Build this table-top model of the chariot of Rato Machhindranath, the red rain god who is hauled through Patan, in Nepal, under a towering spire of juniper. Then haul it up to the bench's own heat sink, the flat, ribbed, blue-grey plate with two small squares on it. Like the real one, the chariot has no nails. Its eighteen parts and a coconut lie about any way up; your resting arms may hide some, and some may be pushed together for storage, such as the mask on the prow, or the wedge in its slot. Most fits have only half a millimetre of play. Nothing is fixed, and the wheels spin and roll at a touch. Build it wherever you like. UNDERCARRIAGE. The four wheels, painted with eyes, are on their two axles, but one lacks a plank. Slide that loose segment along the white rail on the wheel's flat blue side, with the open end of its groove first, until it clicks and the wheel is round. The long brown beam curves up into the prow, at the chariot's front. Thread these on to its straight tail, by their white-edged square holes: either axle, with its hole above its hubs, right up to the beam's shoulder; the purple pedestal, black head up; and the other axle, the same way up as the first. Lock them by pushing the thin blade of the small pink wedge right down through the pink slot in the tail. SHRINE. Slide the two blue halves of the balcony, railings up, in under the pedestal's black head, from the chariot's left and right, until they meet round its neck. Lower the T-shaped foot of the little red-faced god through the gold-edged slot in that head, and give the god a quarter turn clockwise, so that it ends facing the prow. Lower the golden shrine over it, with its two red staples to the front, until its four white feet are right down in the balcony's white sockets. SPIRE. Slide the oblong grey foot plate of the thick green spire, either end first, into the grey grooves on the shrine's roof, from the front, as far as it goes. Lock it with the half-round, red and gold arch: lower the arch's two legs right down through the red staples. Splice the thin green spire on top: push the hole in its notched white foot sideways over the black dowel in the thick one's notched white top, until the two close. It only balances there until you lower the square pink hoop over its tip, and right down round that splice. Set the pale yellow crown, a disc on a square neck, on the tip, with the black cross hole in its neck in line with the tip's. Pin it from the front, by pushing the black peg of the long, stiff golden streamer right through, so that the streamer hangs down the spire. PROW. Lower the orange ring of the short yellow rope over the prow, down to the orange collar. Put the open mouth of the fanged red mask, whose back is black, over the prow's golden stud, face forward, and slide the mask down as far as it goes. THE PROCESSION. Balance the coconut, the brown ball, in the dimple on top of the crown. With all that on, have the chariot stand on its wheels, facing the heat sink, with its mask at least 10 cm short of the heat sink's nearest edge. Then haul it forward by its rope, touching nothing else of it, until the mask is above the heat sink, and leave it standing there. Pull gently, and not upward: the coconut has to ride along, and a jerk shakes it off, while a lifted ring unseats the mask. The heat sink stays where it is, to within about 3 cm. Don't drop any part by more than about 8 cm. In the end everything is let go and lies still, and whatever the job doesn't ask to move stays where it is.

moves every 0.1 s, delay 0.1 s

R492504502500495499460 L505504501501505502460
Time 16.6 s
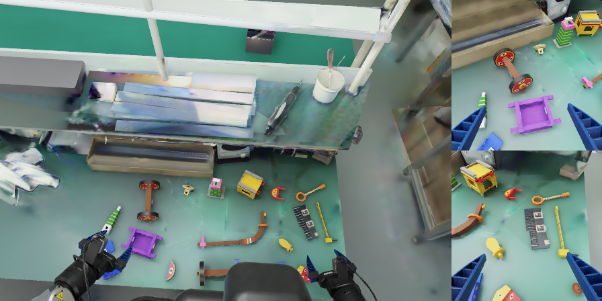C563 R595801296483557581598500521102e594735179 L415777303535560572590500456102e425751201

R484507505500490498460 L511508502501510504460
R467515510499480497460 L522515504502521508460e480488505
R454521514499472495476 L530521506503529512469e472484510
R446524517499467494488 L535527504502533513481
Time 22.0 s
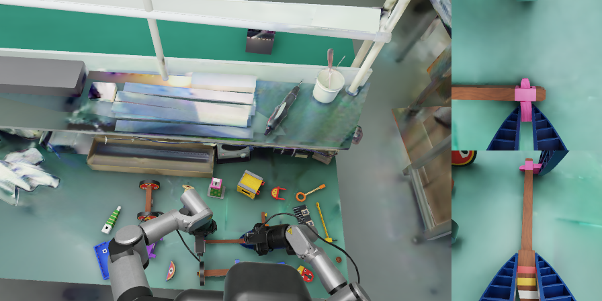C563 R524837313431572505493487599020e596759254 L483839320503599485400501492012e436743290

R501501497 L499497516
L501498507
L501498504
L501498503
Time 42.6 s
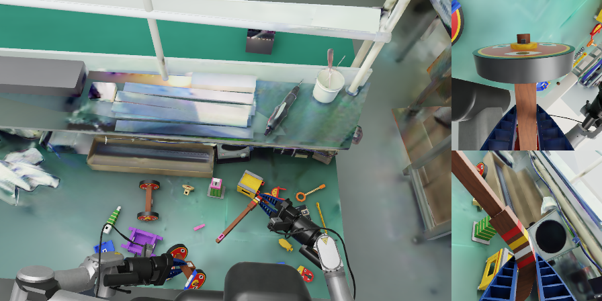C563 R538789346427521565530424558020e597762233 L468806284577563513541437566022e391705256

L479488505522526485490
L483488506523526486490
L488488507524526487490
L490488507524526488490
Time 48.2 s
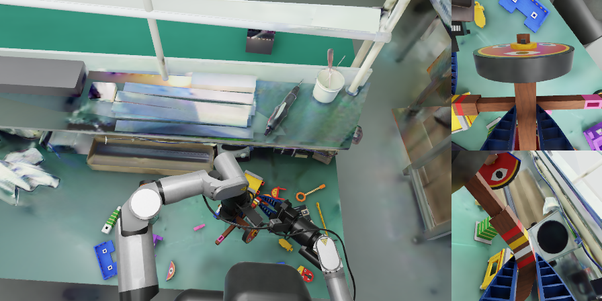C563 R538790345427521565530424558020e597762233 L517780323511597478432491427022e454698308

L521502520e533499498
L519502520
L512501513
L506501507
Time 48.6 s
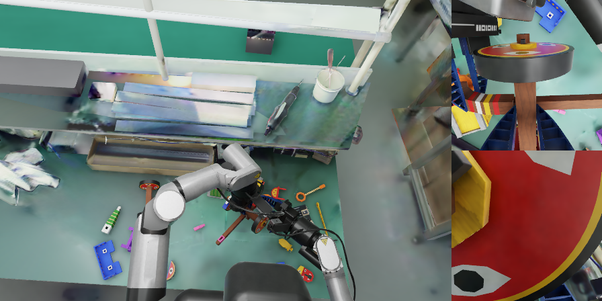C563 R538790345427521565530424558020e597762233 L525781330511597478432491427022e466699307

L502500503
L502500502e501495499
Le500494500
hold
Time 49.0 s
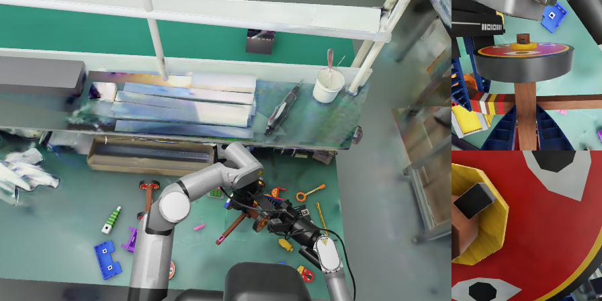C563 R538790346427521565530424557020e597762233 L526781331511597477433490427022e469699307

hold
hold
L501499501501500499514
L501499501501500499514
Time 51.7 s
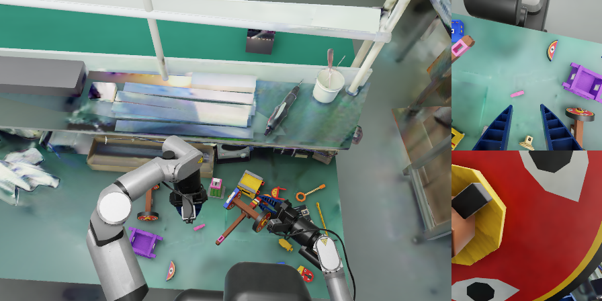C563 R538790345427521565529424558020e597762233 L471774322500591459401494486035e433692302

L440538490496513499500e479512492
L441540491497512499500
L442542492497511499500
L443543491496510499500
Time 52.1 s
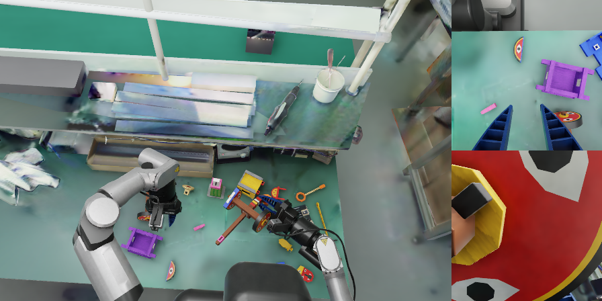C563 R538790345427521565529424558020e597762233 L447790318494589455400497506035e424698299

L444544491497510499500
L444545492497509499500
L447544492497508500500
L451544492497508500500
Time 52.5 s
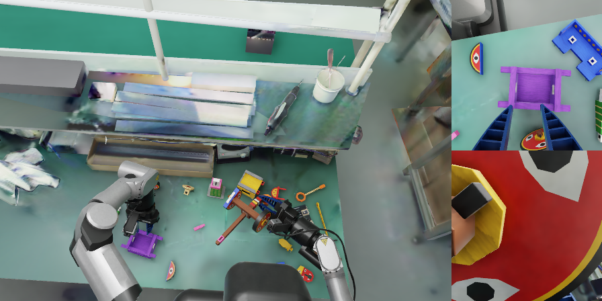C563 R538790345427521565529424558020e597762233 L425807315490588453402500521035e420708296

L465533494498506500500
L476523495499503500500e502525495
L490512499e500514496
L498505498
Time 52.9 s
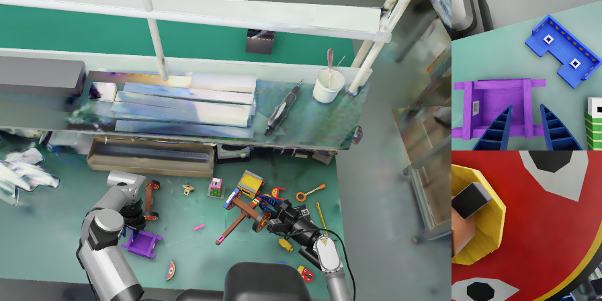C563 R538790345427521565529424558020e597762233 L411819312487587452404501528035e421718295

L502501500
hold
hold
hold
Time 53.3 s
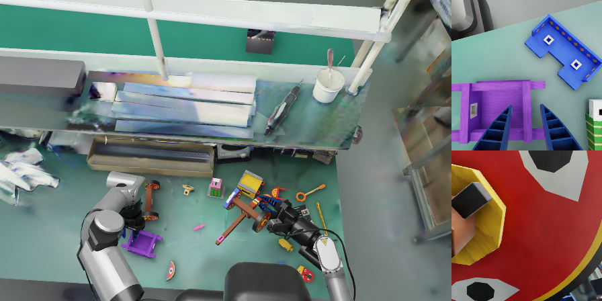C563 R538790345427521565529424558020e597762233 L411820312487587452404501529035e421719295

L499506498
L498511495
L497516491
L497519489
L497516490
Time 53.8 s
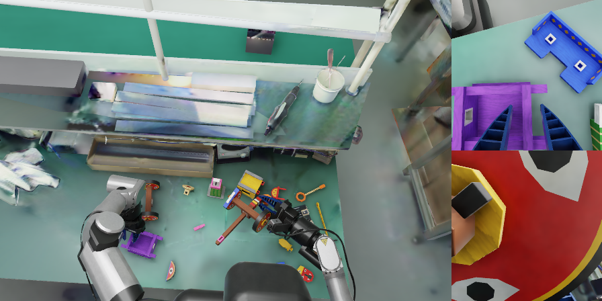C563 R538790345427521565529424558020e597762233 L411824310487587452404501528035e421721294

L497512492
L498506496
L499502498
hold
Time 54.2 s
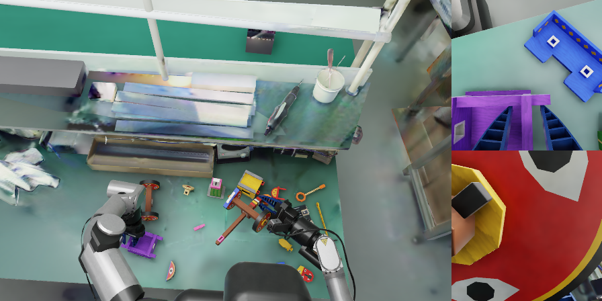C563 R538790345427521565529424558020e597762233 L410828308487587452404501528035e421724293

hold
L500500500500501501466
L500500500500501501466
L501500501500500500479
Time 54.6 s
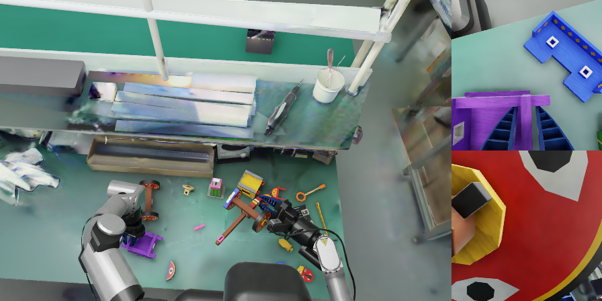C563 R538790345427521565529424558020e597762233 L410828308486587452404501529017e421724293

L500500500500500500490
L500500500500500500490
L500500500500500500490
hold
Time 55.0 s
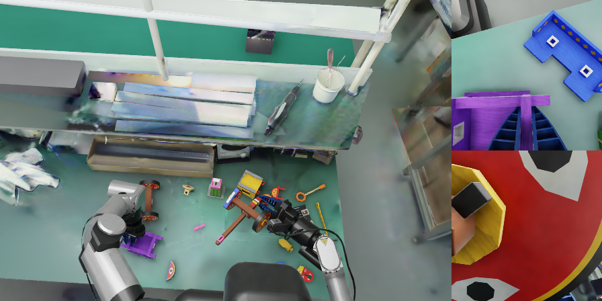C563 R538790345427521565529424558020e597762233 L410828308486587452404501529012e421723293

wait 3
R494500492496497503490 L500494500
R489500485491494505490 L500487500
R477501469483487509490 L504471501500497500490
R469499458476482512490 L508460501500494500490
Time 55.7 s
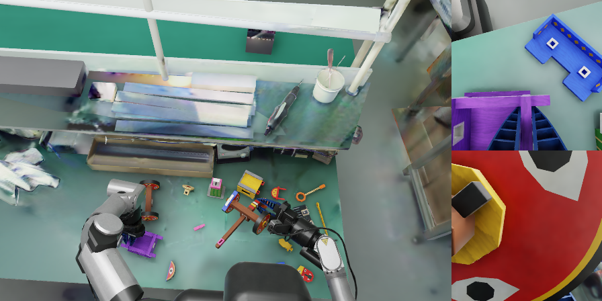C563 R534790341422523558530432567020e599761234 L411824308487586451404501528012e419720293

R465500451473480514490 L521452504502488499490
R465500450472479515490 L532449505503482498490
R464502449471479515490 L541448506502479497490
R465501451471479514490 L544449505500478497490
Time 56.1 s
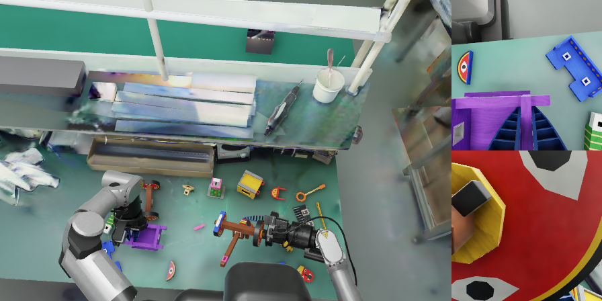C563 R520789320405521524517471594020e602759240 L420806308498587451400501507012e412707290

R465500452471480514490 L547450504499478497490
R466500454472481514490 L546450503498478497490
R475501465480486511490 L545450501497479497490
R483501477487490507490 L544449500496479498490
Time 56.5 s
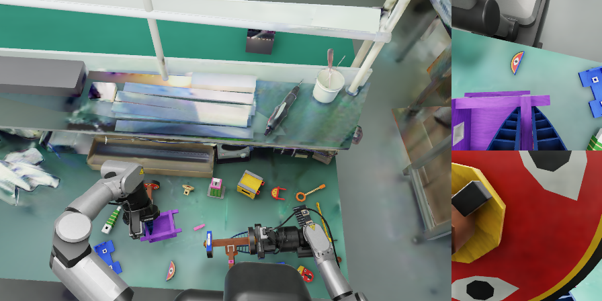C563 R506789299401503490490514599020e597760249 L441783310519585451405504469012e410696288

R492501489493495503490e502496511 L544448499494480498490
R497500496e509494509 L544448498493481498490
R502504498 L543448497492482498490
R501502499 L541448495491482499490
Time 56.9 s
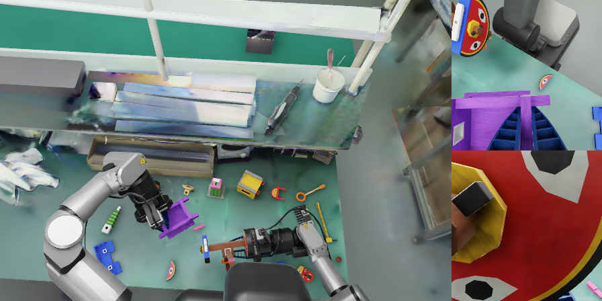C563 R504789296401500486486520597020e596760252 L457765309534580451417502445012e410689286

L540448493489482500490
L540447492488483500490
Re508495504 L539448490487483501490
Re509494505 L539448487486484501490
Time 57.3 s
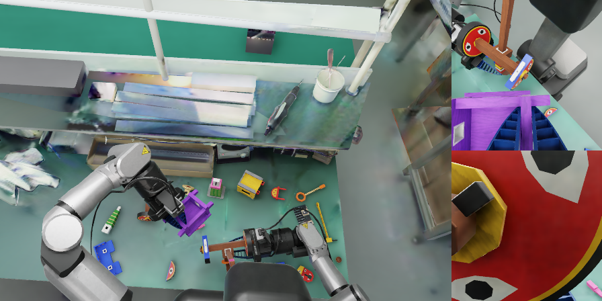C563 R504788296401499486486520597020e596759253 L474743307548571449435490425012e413679286

R501503499 L538448484484485502490
L538448483483485502490
L537449479480486504490
L537450476479486505490e501499500
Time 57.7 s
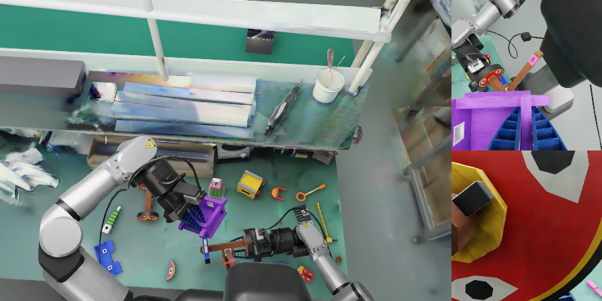C563 R505789296401500485485520597020e598758254 L490722300559559445455468417012e416672284

L536454469476488507490e499503501
Re507494505 L535456465474489507490
Re507494505 L532468459472490512490
R500502498 L530476454472491515490
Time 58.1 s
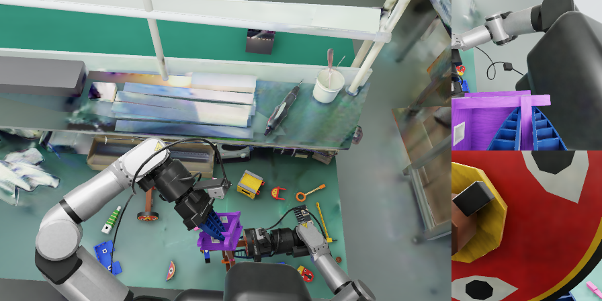C563 R505789296401500485486520597020e599757255 L505704288565544438477434429012e416672285

L525494453474493517490e500507504
L521507455476495517490e500513509
L514512467483498512490
L509513478489499508490
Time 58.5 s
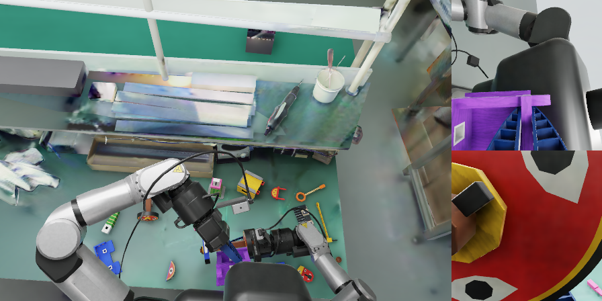C563 R505789296401500485486520597020e599757255 L516702271563534430501410456012e417672286

L505507490495499504490
Re504496503 L500502495
Re504497503 L499500497
L499500497
